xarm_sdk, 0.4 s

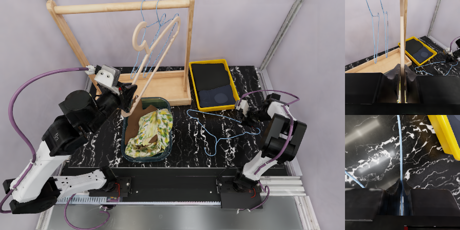R 308 -367 67, 30 51 -81, 90 -42 7, 4. L 222 130 488, 87 -49 -2, -49 -87 0, 7. Camera -167 -8 966, 50 2 -86, 1 -100 -2
right.set_servo_cartesian([307.5, -366.7, 66.6, 175.2, -36.0, 67.7])
right.set_gripper_position(36)
left.set_servo_cartesian([221.7, 130.1, 488.3, 175.1, -88.7, -24.6])
left.set_gripper_position(72)

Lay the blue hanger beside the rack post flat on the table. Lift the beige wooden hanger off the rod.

right.set_servo_cartesian([300.1, -368.0, 32.2, 175.7, -35.6, 68.5])
right.set_gripper_position(0)
left.set_servo_cartesian([227.1, 105.0, 500.2, -1.1, -87.1, 146.8])
left.set_gripper_position(0)
